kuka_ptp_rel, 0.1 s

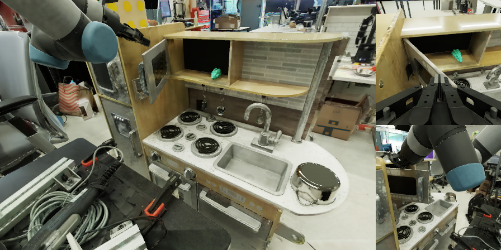R joints -168 -75 125 -199 -106 10, 590 196 427, 86 -10 -49, -11 -99 0, 1. Camera 163 -341 514, 64 55 -54, 62 -78 -5

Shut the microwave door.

PTP_REL {A1 -2.14, A2 0.87, A3 1.04, A4 -2.15, A5 2.15, A6 -1.46}
GRIP(6.5)
